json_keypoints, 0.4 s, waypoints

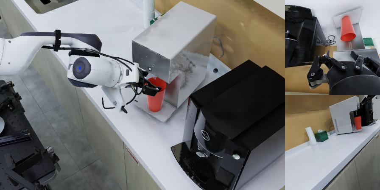R 595 -454 273, 78 -5 -62, 6 100 0, 84. Camera 79 -1126 1193, 37 53 -76, 82 -57 0
{"arm": {"points": [501.2, -448.7, 347.4, 592.2, -505.8, 273.0, 598.1, -402.4, 273.0]}}

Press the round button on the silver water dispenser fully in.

{"arm": {"points": [520.2, -442.2, 347.6, 611.5, -499.4, 273.5, 617.5, -395.8, 273.6]}}
